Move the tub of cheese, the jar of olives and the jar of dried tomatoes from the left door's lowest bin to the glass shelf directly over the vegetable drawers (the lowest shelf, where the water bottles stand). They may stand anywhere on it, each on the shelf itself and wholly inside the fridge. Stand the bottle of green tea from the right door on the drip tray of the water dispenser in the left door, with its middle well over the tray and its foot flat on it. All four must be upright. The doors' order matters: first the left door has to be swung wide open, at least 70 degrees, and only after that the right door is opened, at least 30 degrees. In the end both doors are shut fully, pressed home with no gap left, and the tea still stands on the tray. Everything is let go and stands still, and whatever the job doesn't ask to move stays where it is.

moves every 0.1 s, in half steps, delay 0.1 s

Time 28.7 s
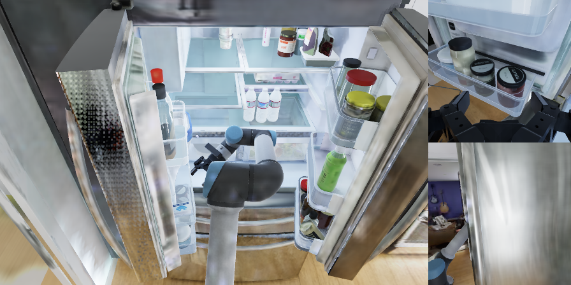C540 R475741467431546444437499577085

R493508511
R498502505
hold
hold
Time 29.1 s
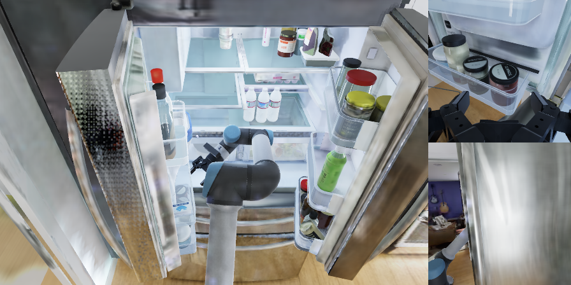C540 R474742468431545443436500577085

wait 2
R492504494499498503487
R483508489497496503487
R461508478492490509489
R445508468489488512500
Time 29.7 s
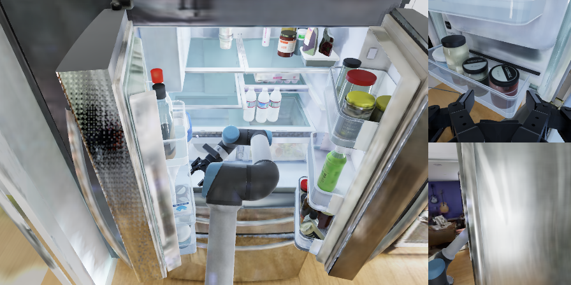C540 R471743466432542441434500576072

R445508468489488512500
R454510471492492509500
R466510476495494504500
R471512476
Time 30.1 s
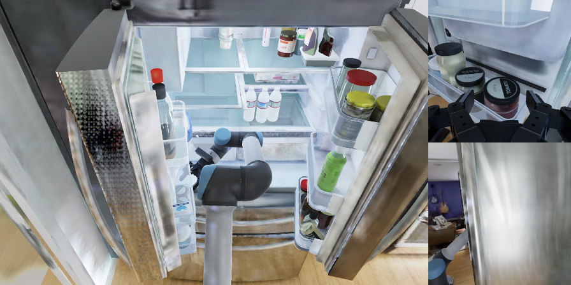C540 R463744461433535435430500572072

R476514479
R476512479
R481508481
R483504482
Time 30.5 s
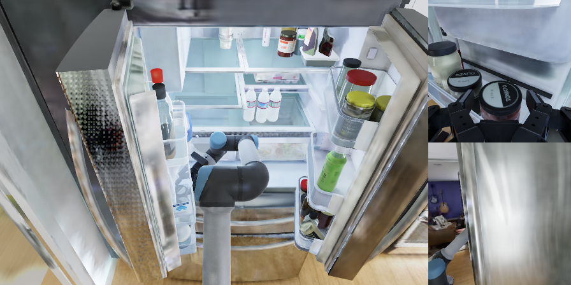C540 R458747457433534434429500571072

R490500491501500502460
R494498496501500502460
R500496500500500500460
R500498500500500500460
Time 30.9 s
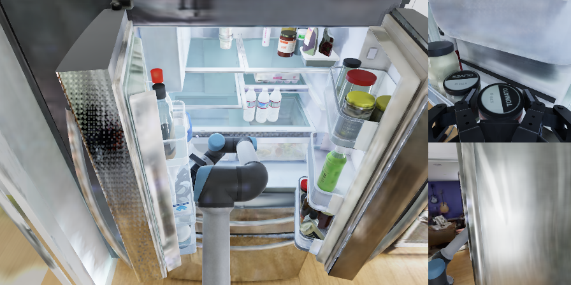C540 R457748456433534434429500571061

R500498500500500500460
R500498500500500500460
hold
hold
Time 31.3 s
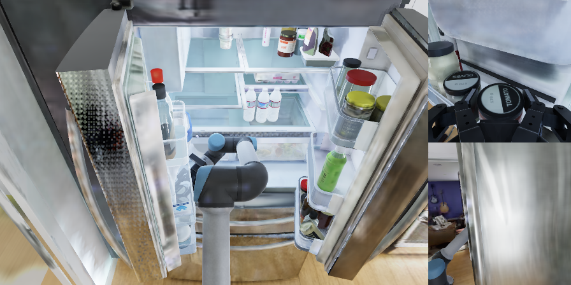C540 R457748456433534434429500571061

R504486501499500504490
R507474502496500508490
R514454504494500515490
R517446507491500518490
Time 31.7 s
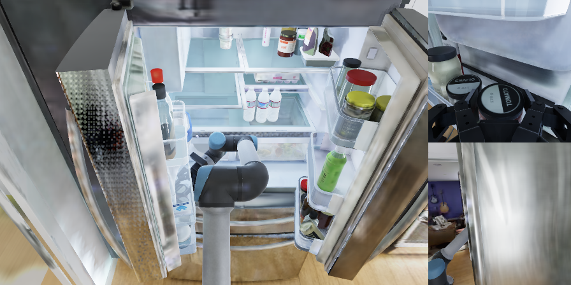C540 R457745456432531433429499571061

R522440509492502520490
R521442512490502520490
R523446511492502520490
R523452511491500518490
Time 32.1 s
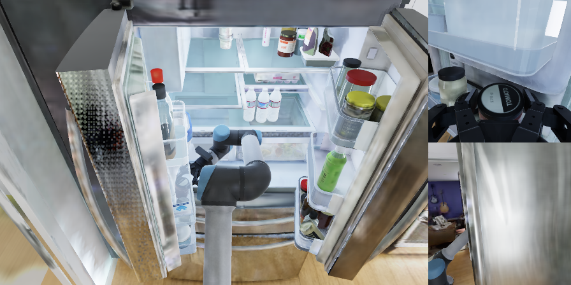C540 R460733457429518432430494571061

R527464512494500513490
R531474510495500510490
R555490513
R577500514
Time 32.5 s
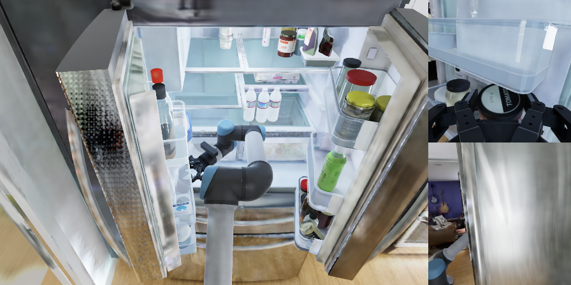C540 R465726459428510431430490571061

R588506516
R586504515
R565504511
R546504510
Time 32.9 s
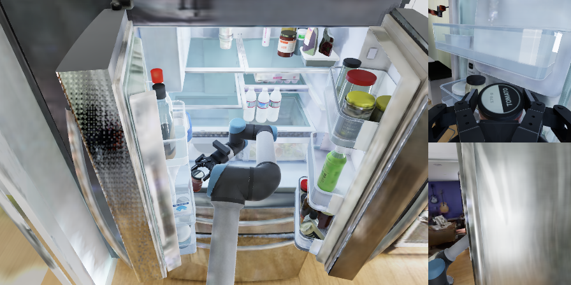C540 R479726461428510431431490571061

R521504506
R511504502
R504504501
R504502501
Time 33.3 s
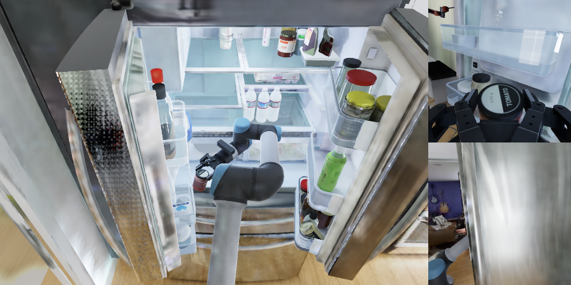C540 R483726462428510431431490571061

R504502501
R504502501
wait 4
R498500507502506495490
R494500513503510490490
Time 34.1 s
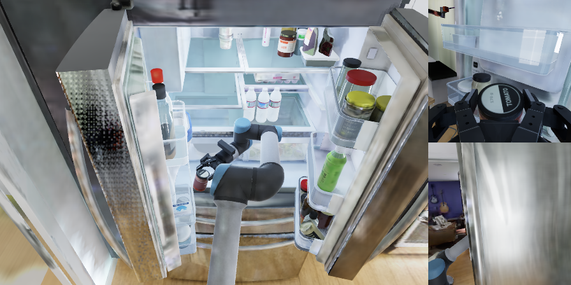C540 R484727462428510432431490572061

R486496528508524480490
R479492539511534471490
R476484555512548462490
R475480563510554456490
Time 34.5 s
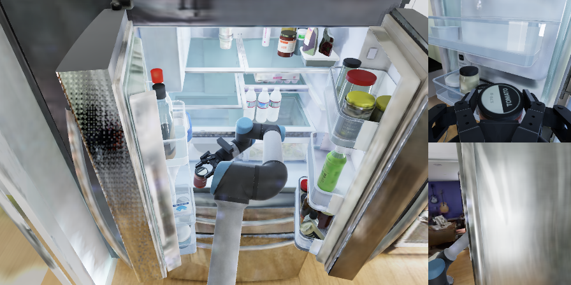C540 R481727468420524445442495582061

R486466577507562459490
R496456582507566464490
R517440592505570477490
R527430597506570485490
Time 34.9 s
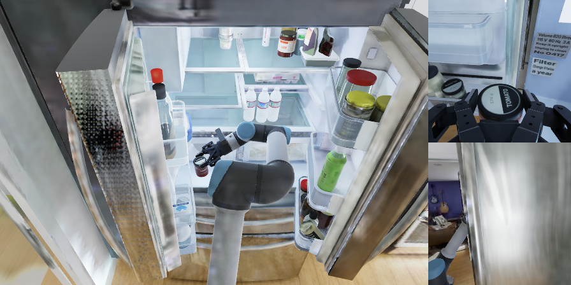C540 R479722482414546480478502598061

R535426596504566492490
R535428590504562494490
R534434586502560495490
R533436584503560497490
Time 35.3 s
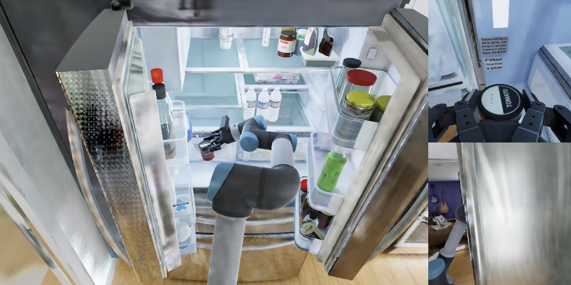C540 R485711500416552517520499598061

R527446586503560501490
R525454586504560507490
R518470589508562512490
R515480592510564518490
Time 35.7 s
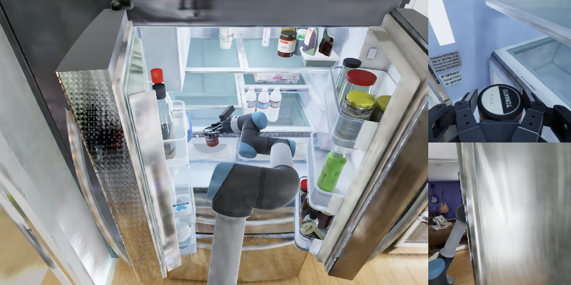C540 R491702516429550549556498583061

R509490594515566518490
R506496597515568518490
R496502586513560513490
R486506577510554509490
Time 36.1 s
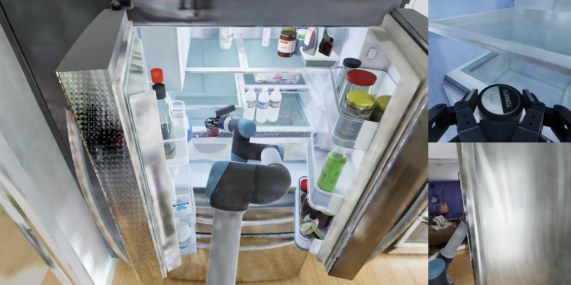C540 R494701536456537582588500547061

R480510564505536502490
R478512558503524501490
R478512552503508501490
R478510546
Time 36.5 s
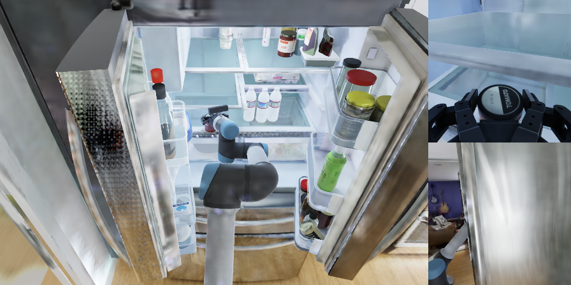C540 R492703546471535589595500531061

R482508534
R486506522
R489504512
R490502508
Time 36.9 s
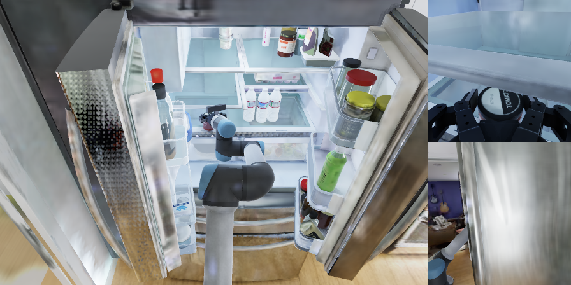C540 R490705552471534590595500530061

R491500503500500500517
R492500501500500500517
R492500501500500500517
R494498500500500500511
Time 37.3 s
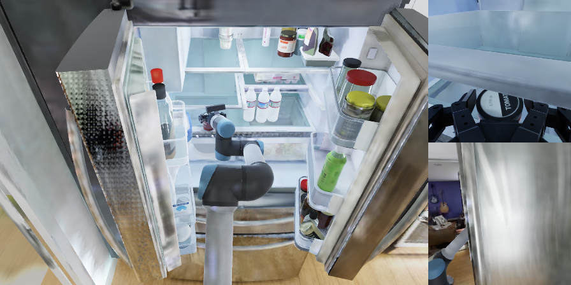C540 R490706553472534590595500530072

R493498498
R493500498
R496498499
R497496499
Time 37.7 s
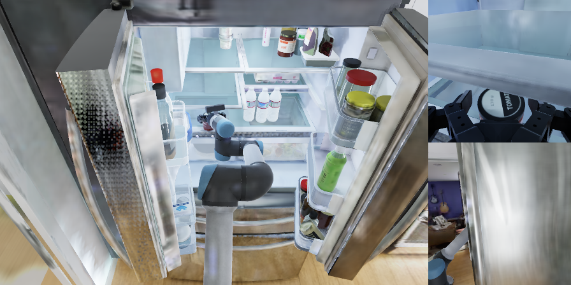C540 R489706553472534590595500530078

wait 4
R502494487
R506492475
R517488444
R527486423500498500500
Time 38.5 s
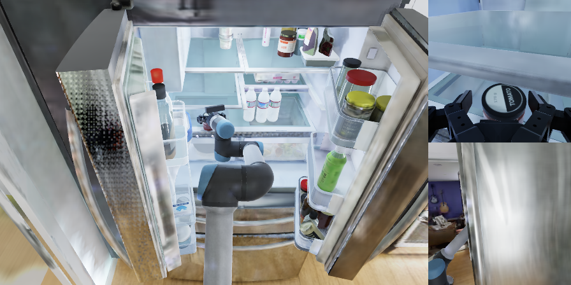C540 R490705549472535589595500530078

R530488407497488497489
R528492408492480496489
R524500403487462492491
R521508400482452489500
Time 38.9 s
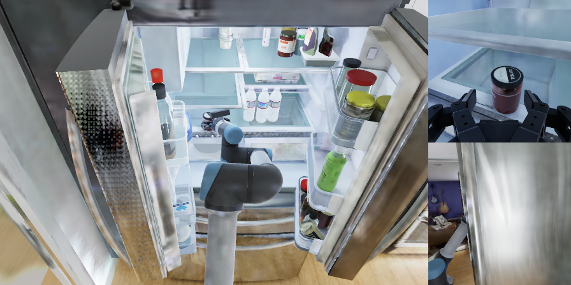C540 R494704534464538585592500539067

R510518389482440485500
R501528381484436484500
R481542376489432487500
R464554377492430490500
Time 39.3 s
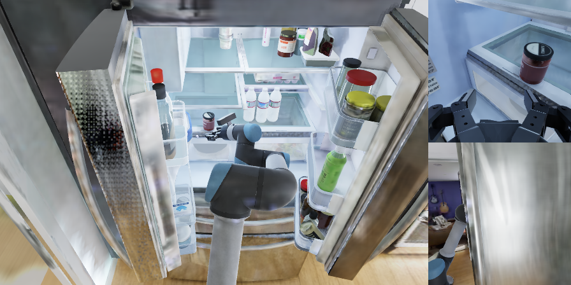C540 R494708513440551561571499571067

R450562380496432493500
R447564383498434494500
R443566384498436494500
R441566383498434494500
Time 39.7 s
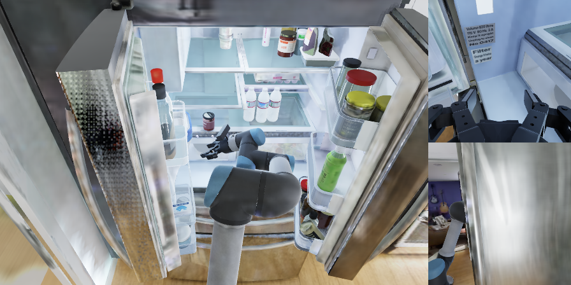C540 R485720490422556529534500594067

R447566383499432498500
R453564383501430502500
R476556392499430509500
R491550400497432516500
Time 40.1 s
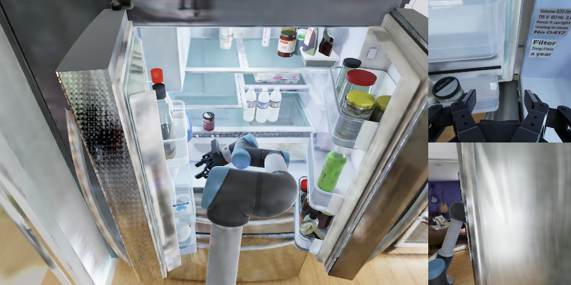C540 R475733466418556488485501599067

R512540418494440521500
R517536426493446523500
R519526445492456520500
R516522454493464515500
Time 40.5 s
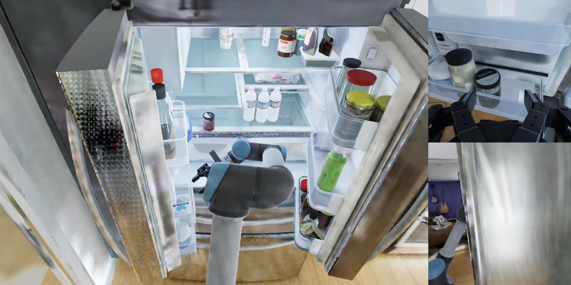C540 R477739453421545459454500589067

R512516473494478508500
R509512482496486506500
R504506492499494503500
R501504497
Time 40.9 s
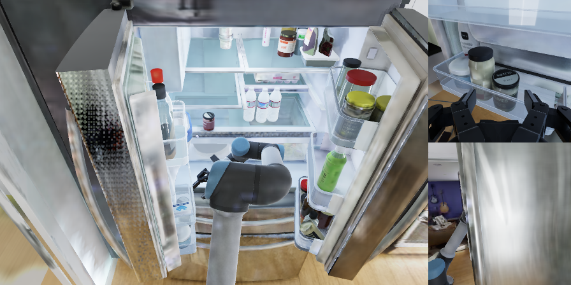C540 R479741447425539447442500582067

hold
hold
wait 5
R491504499497498503500
R484508495494494506500
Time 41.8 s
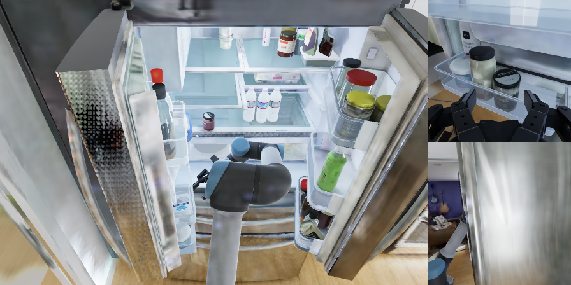C540 R479741447425539446442500581067

R465514491490490514500
R452516489486486520500
R449518486486486520500
R454516484486488515500
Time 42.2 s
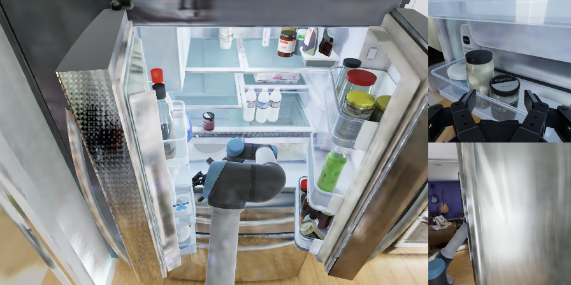C540 R472744446426528439436500577067

R464514483492494509500
R469512483495498504500
R475510481
R476510479
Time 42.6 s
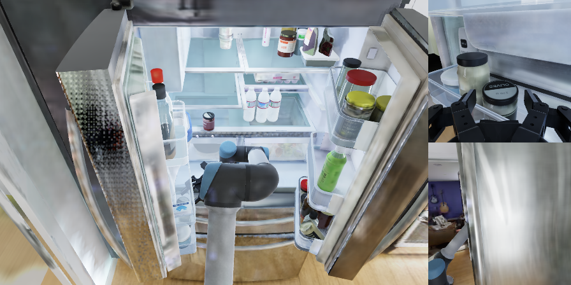C540 R465746442427521435433500574067

R480506479
R482502485
R490498491502500499460
R497498497502500499460
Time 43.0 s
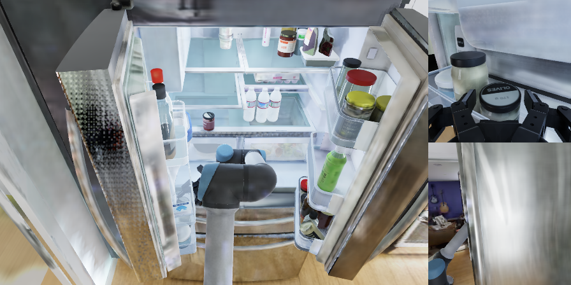C540 R462748439427521434433500574066

R499498498500500500460
R500496500500500500460
R500498500500500500460
R500498500500500500460
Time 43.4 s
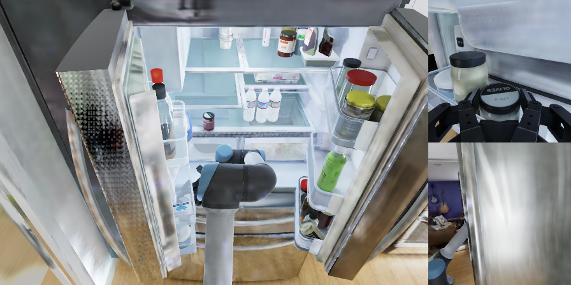C540 R462748439428521434433500574054

hold
hold
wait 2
R503486501499500503490
R503474503497500503490
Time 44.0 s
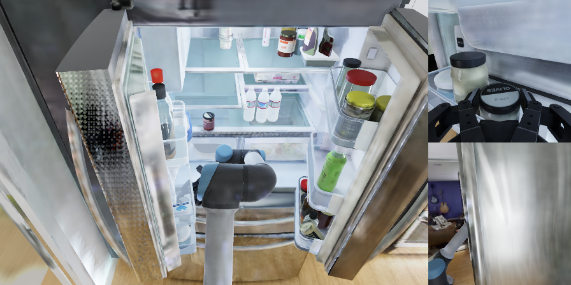C540 R462748439428521434433500574054

R506456504492500507490
R508446506491500510490
R510440509489500510490
R510442511489502510490
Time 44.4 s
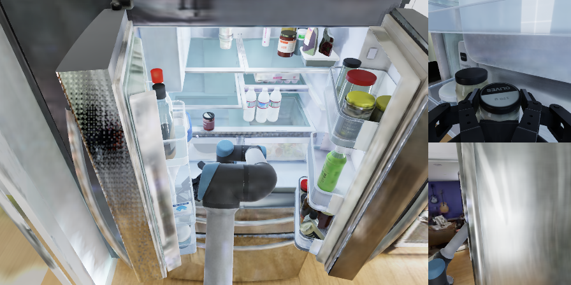C540 R462739439427514433433501574055

R511448513489502510490
R513452514489500510490
R519466512492500507490
R525476512493500504490
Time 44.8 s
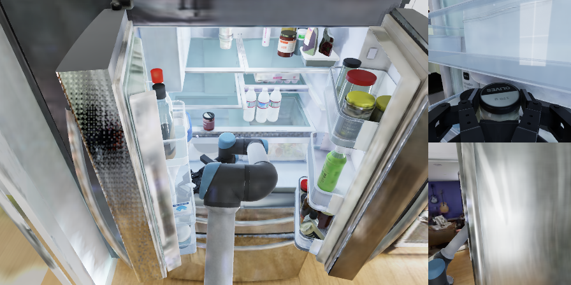C540 R464729442426505433433502574055

R550492510
R570498514
R581504514
R579504513
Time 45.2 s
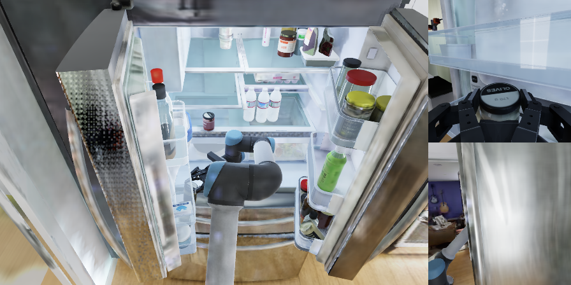C540 R473727444426503433433502574055

R558504510
R542504507
R518504504
R510504503
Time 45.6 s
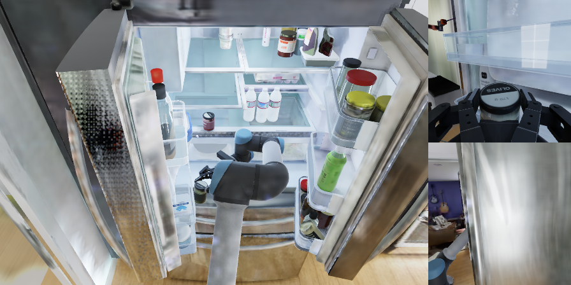C540 R483727445426503433433502574055

R503502501
hold
hold
R503504501
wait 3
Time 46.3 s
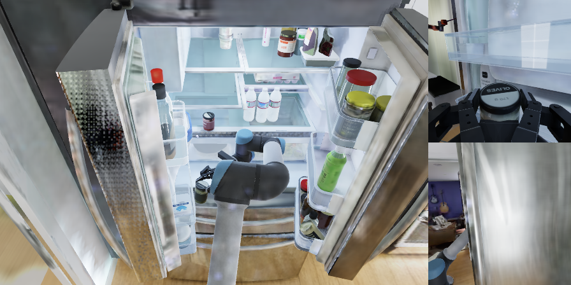C540 R483727445426503433433502574055

hold
R498498507503504497490
R496498514506508492490
R492494532511522482490
R490490546516530473490
R486484564519542462490
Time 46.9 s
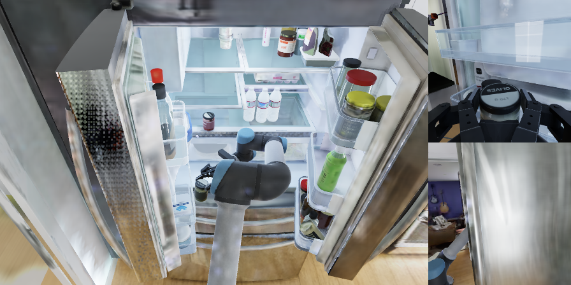C540 R483727449421511439439504579055

R483482574520546455490
R486480581516554454490
R491476584514556455490
R506470591509560463490
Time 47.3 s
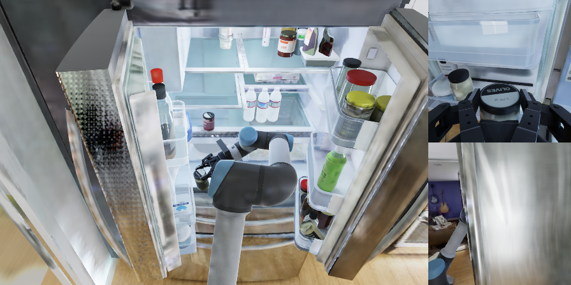C540 R480725463414540468468506594055

R517464598506562468490
R537456608505566484490
R550450614505568490490
R560448615507568496490
